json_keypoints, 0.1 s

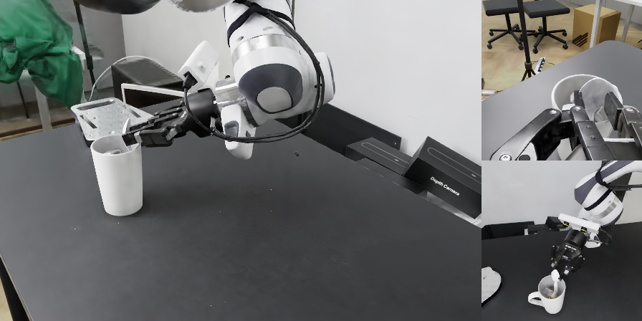R 506 404 147, -66 67 -34, 71 71 0, 28. Camera 168 -336 521, 54 70 -47, 79 -61 0
{"arm": {"points": [585.2, 323.9, 187.9, 488.7, 386.9, 146.9, 522.6, 420.8, 147.1]}}

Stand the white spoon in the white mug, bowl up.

{"arm": {"points": [585.4, 323.9, 188.1, 497.1, 395.1, 147.1, 514.6, 412.6, 147.2]}}
